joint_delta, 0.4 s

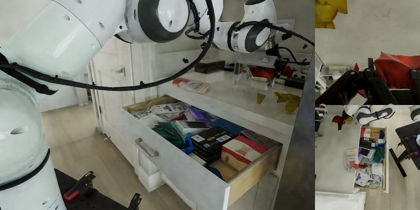R joints -23 49 -5 -61 5 148 -4, 819 -410 115, 54 -27 -80, 45 89 1, 41. Camera -122 -368 316, 81 45 -38, 48 -88 -3

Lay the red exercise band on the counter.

R494573501566500532498464
